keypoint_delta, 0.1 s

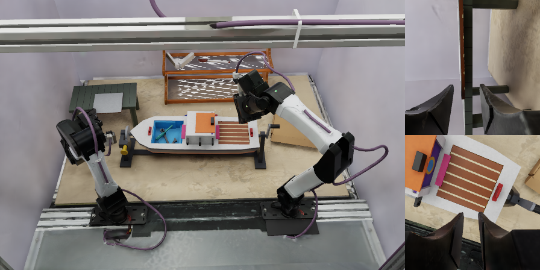R 142 915 875, -25 76 59, 93 2 37, 22. L -429 1031 1007, 44 10 89, 2 99 -12, 35. Camera 1172, 0 75 66, 100 0 0

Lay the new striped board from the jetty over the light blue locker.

R500500500504500501496500498 L500492509503501499504492498
